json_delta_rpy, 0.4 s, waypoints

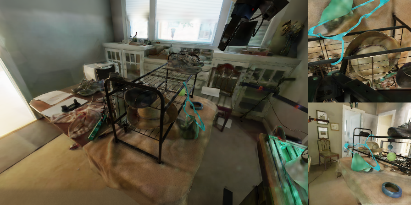R 447 -51 522, 25 16 -95, 0 99 16, 89. Camera 403 548 591, 43 -74 -52, -85 -52 2

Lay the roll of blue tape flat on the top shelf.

{"arm": {"position": {"x": 2.6, "y": -42.1, "z": -26.0}, "rotation": {"roll": -1.2, "pitch": 0.0, "yaw": -0.9}}}
